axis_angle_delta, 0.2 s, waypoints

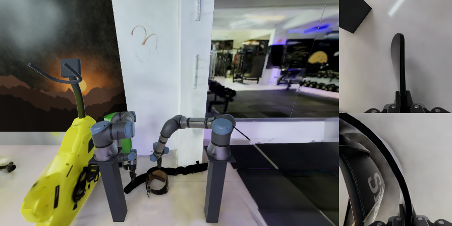R 462 77 91, -9 -12 -99, 98 -17 -6, 9. L 283 353 91, -47 -1 -88, 67 64 -36, 10. Camera -740 -78 1212, 94 2 -34, 2 -100 -2

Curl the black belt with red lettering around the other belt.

right position: -0.1 0.4 -0.3; rotation: 0.59 0.17 0.79 0.3; gripper: 0.0
left position: -2.0 -2.1 -0.4; rotation: 0.00 0.01 1.00 16.2; gripper: 0.0
